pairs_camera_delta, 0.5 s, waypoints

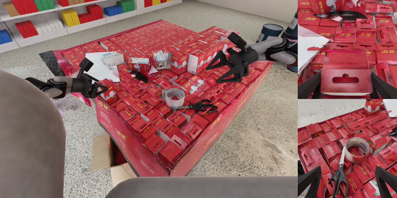R 235 -91 531, -85 46 27, -17 -72 68, 75. L -207 -58 652, 66 -4 75, 67 49 -55, 59. Base. Camera 500, -1 -69 -73

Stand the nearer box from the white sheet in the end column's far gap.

R: position x=+0 y=+0 z=+0 grip=+1 | L: position x=+0 y=+11 z=+10 rotation rx=-0.2 ry=-0.2 rz=+0.5 grip=-2
